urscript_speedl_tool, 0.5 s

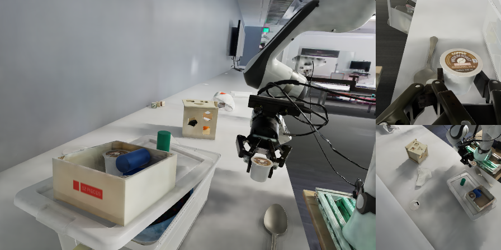R 188 247 499, -28 39 -88, -96 -6 28, 45. Camera 341, 2 29 96, 100 -7 0

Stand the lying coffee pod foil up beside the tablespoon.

speedl(in_tool([0.000, 0.000, 0.001, -0.01, -0.01, 0.00]), a=5)
rq_move(241)
